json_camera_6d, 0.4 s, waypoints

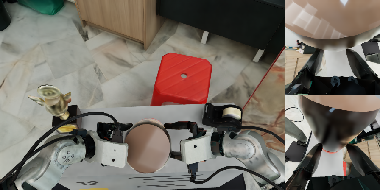R 70 109 602, -78 6 62, -11 -99 -5, 57. L -42 110 606, 67 1 74, -13 99 11, 57. Camera 1071, -1 -50 -86
{"right": {"position": [0.070, 0.109, 0.602], "rotation": [-0.612, 0.112, -0.783, -0.114, -0.992, -0.053], "gripper": 0.057}, "left": {"position": [-0.042, 0.110, 0.606], "rotation": [0.729, 0.170, -0.663, -0.132, 0.985, 0.108], "gripper": 0.057}}

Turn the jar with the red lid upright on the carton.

{"right": {"position": [0.044, 0.116, 0.580], "rotation": [-0.426, 0.434, -0.794, -0.119, -0.897, -0.426], "gripper": 0.056}, "left": {"position": [-0.028, 0.120, 0.578], "rotation": [0.534, 0.452, -0.715, -0.108, 0.875, 0.472], "gripper": 0.056}}
